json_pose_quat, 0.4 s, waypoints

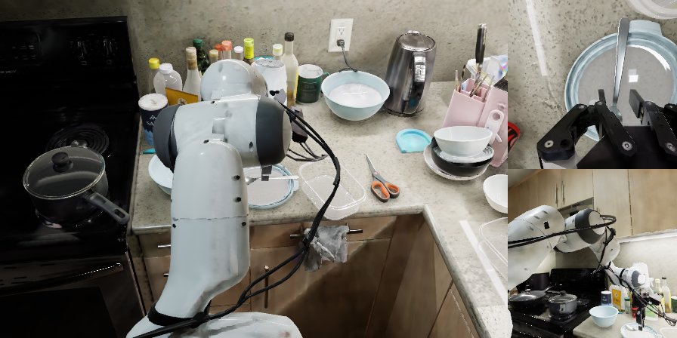R 681 -139 37, -3 2 -100, -100 3 3, 39. Camera -349 -31 979, 74 -6 -67, -8 -100 0
{"arm": {"position": [0.681, -0.139, 0.037], "rotation": [0.002, 0.697, -0.717, -0.019], "gripper": 0.039}}

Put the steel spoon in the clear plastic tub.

{"arm": {"position": [0.681, -0.140, 0.019], "rotation": [0.001, 0.686, -0.728, -0.004]}}
